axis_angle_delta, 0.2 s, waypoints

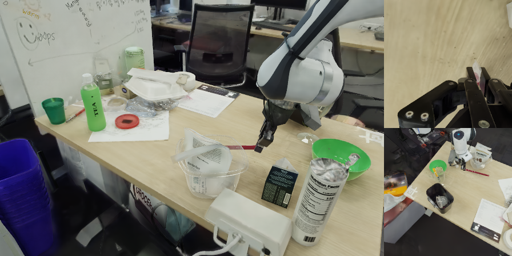R 606 -60 56, 18 11 -98, -56 83 -1, 12. Camera 255 512 522, 64 -55 -53, -64 -77 2

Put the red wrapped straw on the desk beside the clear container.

position: 0.5 -0.4 -2.1; rotation: -0.37 0.92 -0.10 5.1; gripper: 1.2
